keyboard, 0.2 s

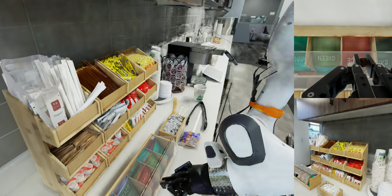R 73 485 324, -68 65 34, -45 -1 -89, 16. Camera 571, 1 48 88, 100 -3 0

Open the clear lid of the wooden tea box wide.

> a4 r17 w3 k3 l6 x16
